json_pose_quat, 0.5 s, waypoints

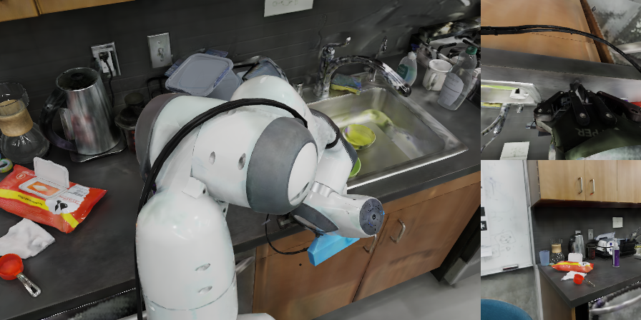R 378 -326 18, 68 14 -72, -20 98 0, 14. Camera -219 35 881, 67 -26 -70, -35 -94 2
{"arm": {"position": [0.378, -0.326, 0.018], "rotation": [0.375, -0.095, 0.921, 0.039], "gripper": 0.014}}

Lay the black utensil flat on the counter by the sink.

{"arm": {"position": [0.380, -0.326, 0.021], "rotation": [0.376, -0.092, 0.921, 0.038], "gripper": 0.027}}
